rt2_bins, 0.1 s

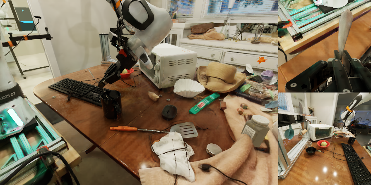R 276 -204 145, -63 42 -65, 55 84 1, 9. Camera 15 -639 366, 65 59 -47, 67 -75 -2

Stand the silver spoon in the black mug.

0 129 128 125 128 129 128 255
